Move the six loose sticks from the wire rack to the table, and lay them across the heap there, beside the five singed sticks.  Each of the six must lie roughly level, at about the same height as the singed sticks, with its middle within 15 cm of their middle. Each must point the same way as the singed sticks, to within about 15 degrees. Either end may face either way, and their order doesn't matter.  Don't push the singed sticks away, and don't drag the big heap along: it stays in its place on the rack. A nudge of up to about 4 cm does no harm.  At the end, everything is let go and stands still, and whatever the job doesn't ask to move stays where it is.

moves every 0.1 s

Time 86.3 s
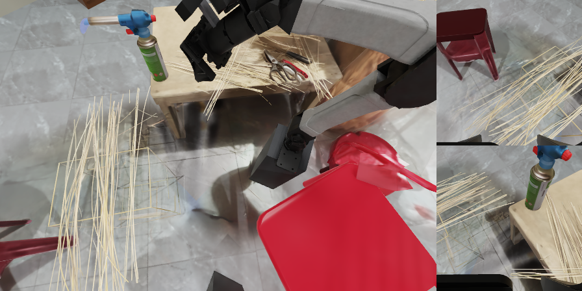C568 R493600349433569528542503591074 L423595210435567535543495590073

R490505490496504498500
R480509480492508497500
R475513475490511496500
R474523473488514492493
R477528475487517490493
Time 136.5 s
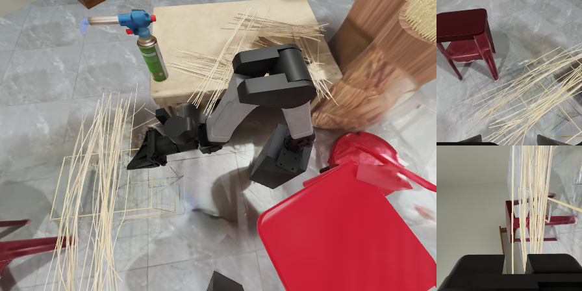C568 R437631283402517487518598494000 L423594210434567535543495590073

R500494499
R501498499
hold
hold
hold
R507501513502507500500
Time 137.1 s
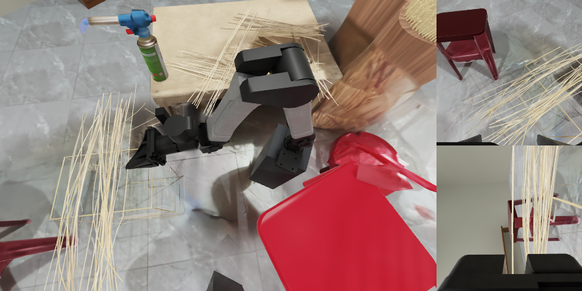C568 R437630283402517487517598494000 L423594210434567535543495590073

R513500526503515499500
R518499537504521500500
R516495542505525501500
R516495545504521502500
R517496547503517502500
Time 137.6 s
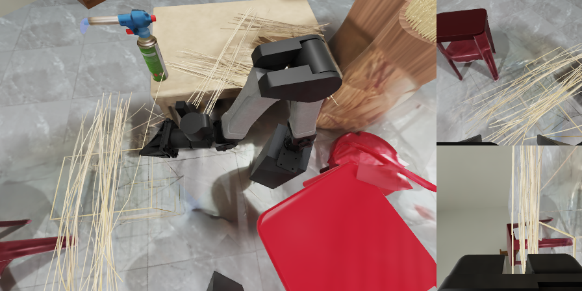C568 R445630294402518509518598495000 L423594210434567535543495590073

R517497546503512501500
R517498549502511501500
R517497548502509502500
R519499545502506502500
R512499529502503501500
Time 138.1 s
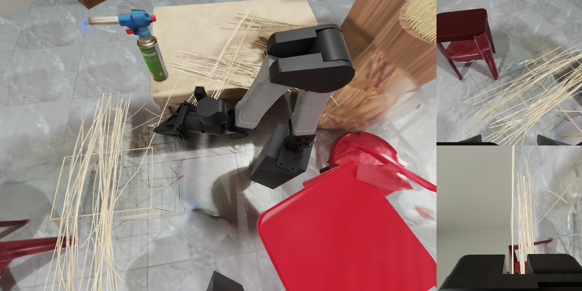C568 R453630313405518525516598492000 L423594210434567535543495590073

R513499526502501501500
R514497526502499501500
R519499531502499500500
R513500525
R513501522502499500500
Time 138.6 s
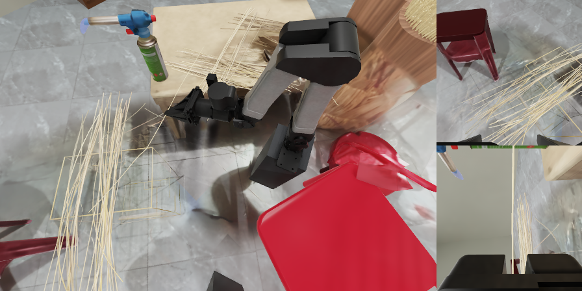C568 R459629326407517532515598490000 L423594210434567535543495590073

R515502523502498500500
R519503529502499500500
R514501524
R513500521503498500500
R514499522503497500500
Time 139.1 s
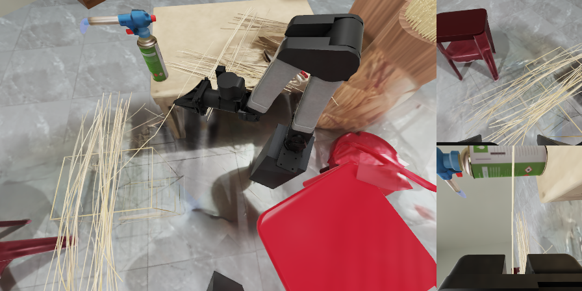C568 R465630337408517536514598489000 L423594210434567535543495590073

R519500529503498500500
R515501523
R514502520502498500500
R515502521502497499500
R518503529502498499500
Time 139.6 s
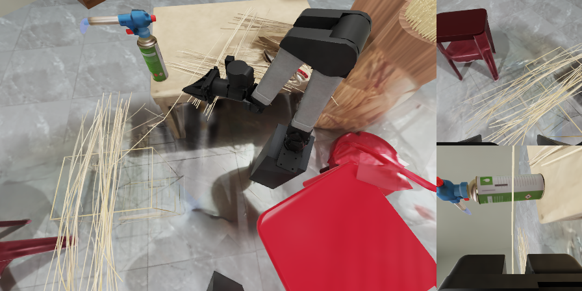C568 R472629350411516542513599489000 L423594210434567535543495590073

R514504523
R513504520502497499500
R513505522502497498500
R516505530501497498500
R512505525501498498500
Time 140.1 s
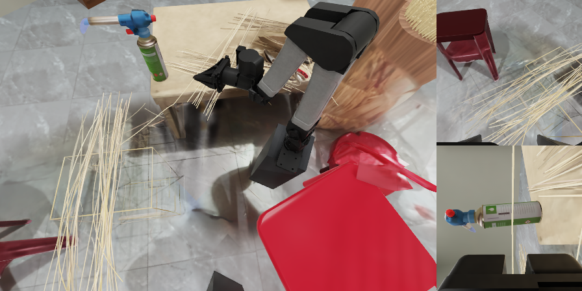C568 R480628363413515547511599489000 L423594210434567535543495590073

R509507524500495497500
R511511526499494495500
R514514532497494493500
R512518525496495493500
R511521521495493492500
